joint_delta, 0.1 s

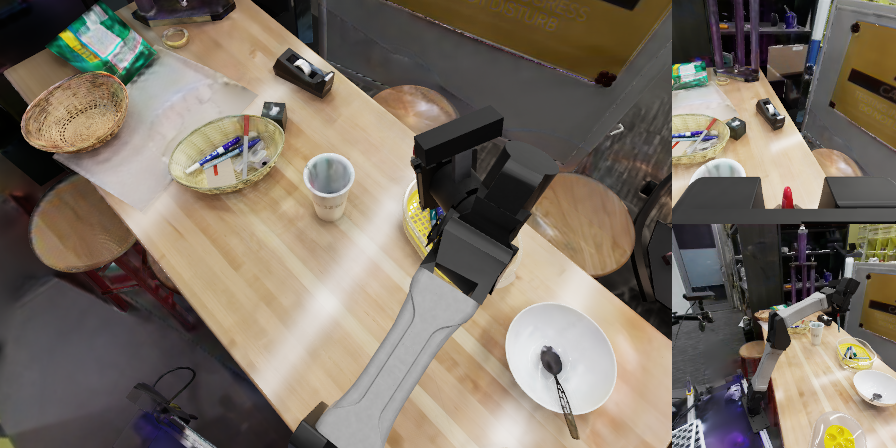R joints -5 117 133 -44 -53 -30, 522 72 259, 61 74 -28, 79 -60 11, 9. Camera 157 0 786, 37 22 -90, 51 -86 0

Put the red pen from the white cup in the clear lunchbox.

R438542529464507478496
